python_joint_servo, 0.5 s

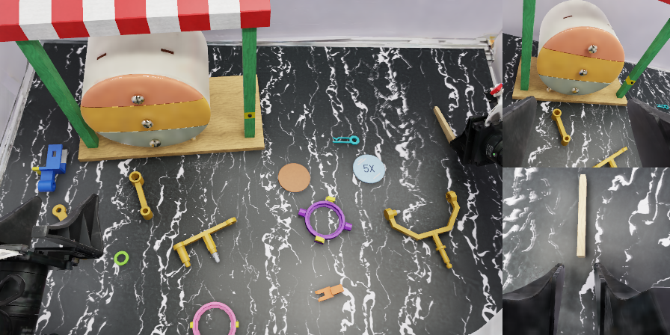R joints -23 113 63 8 -31 -21, 472 -425 46, 80 22 -56, 25 -97 -3, 31. L joints -20 11 33 -17 -18 -17, 206 274 299, 100 -2 9, -5 -95 32, 89. Camera -7 10 853, 44 1 -90, 3 -100 0
right.servo_j([-0.404, 1.976, 1.106, 0.142, -0.542, -0.371])
right.gripper.move(0.031)
left.servo_j([-0.347, 0.200, 0.575, -0.298, -0.318, -0.297])
left.gripper.move(0.089)

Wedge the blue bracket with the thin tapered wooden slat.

right.servo_j([-0.380, 2.053, 1.115, 0.249, -0.505, -0.346])
right.gripper.move(0.030)
